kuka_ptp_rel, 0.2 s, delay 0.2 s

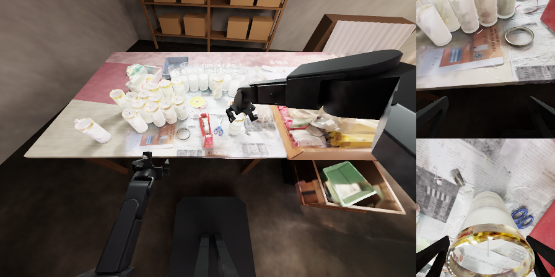R joints -75 17 114 -55 81 9 -58, 657 -145 131, 0 -1 -100, -49 87 -1, 99. L joints -26 -10 3 109 1 1 -28, 411 273 104, 82 8 -57, -1 -99 -15, 99. Torso joints 0. Base. Camera 219 24 638, 51 0 -86, 0 -100 0

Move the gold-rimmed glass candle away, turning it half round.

R: PTP_REL {A1 -3.38, A2 1.52, A3 -0.16, A4 -4.30, A5 -0.78, A6 1.98, A7 -2.33}
R: GRIP(99.8)
